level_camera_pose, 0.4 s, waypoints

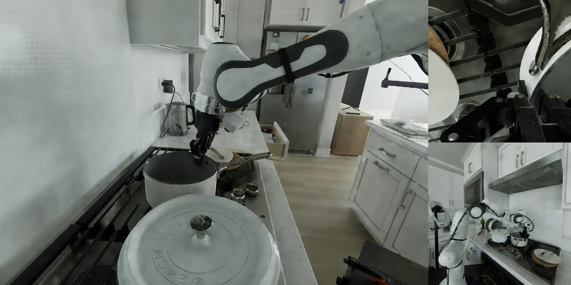R -37 295 612, -17 98 7, -38 0 -92, 7. Camera 425, 1 36 93, 100 -4 0
R491574403483598507462500408007

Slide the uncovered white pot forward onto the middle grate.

R493573403481598508462500408000
